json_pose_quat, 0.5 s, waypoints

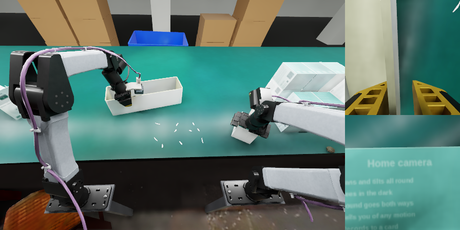R 255 -375 50, 36 -27 -89, -53 -84 4, 93. L 403 193 80, 2 -23 -97, -97 -23 3, 23. Camera -83 -2 546, 65 -4 -76, -3 -100 2
{"right": {"position": [0.255, -0.375, 0.050], "rotation": [0.081, 0.936, -0.266, 0.215], "gripper": 0.093}, "left": {"position": [0.403, 0.193, 0.080], "rotation": [0.085, 0.779, -0.616, 0.080], "gripper": 0.023}}

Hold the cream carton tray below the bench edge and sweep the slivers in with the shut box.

{"right": {"position": [0.261, -0.374, 0.058], "rotation": [0.063, 0.935, -0.258, 0.235]}, "left": {"position": [0.409, 0.193, 0.082], "rotation": [0.078, 0.780, -0.614, 0.094], "gripper": 0.022}}
